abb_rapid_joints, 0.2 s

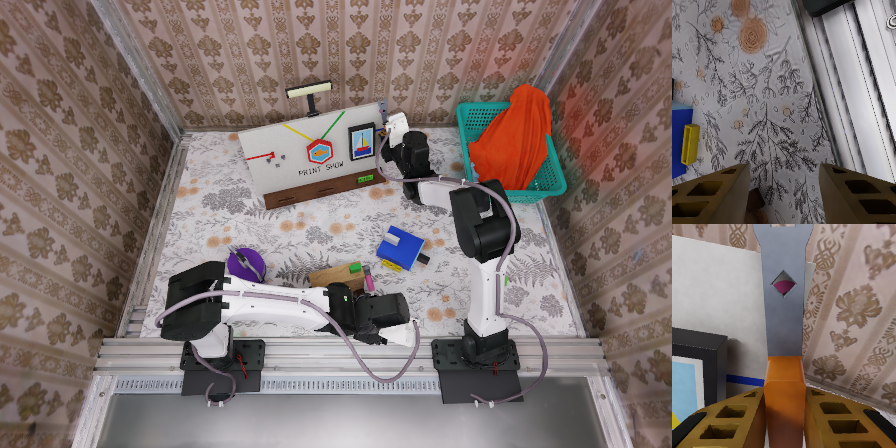R joints 17 121 74 37 3 -10, 576 -122 167, 95 26 -18, 29 -94 19, 18. L joints -88 96 63 -29 -10 28, 64 -89 92, 21 -44 -87, -90 26 -35, 38. Camera -165 4 949, 49 2 -87, 0 -100 -3
T_ROB_R: MoveAbsJ [16.7,121.5,74.3,37.1,2.9,-10.5], vmax, fine, tool0;
T_ROB_R: g_MoveTo 17.8;
T_ROB_L: MoveAbsJ [-87.9,96.4,63.4,-29.1,-10.4,27.6], vmax, fine, tool0;
T_ROB_L: g_MoveTo 38.0;

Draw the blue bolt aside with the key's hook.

T_ROB_R: MoveAbsJ [16.7,122.9,75.8,36.0,2.9,-10.4], vmax, fine, tool0;
T_ROB_R: g_MoveTo 4.2;
T_ROB_L: g_MoveTo 38.5;
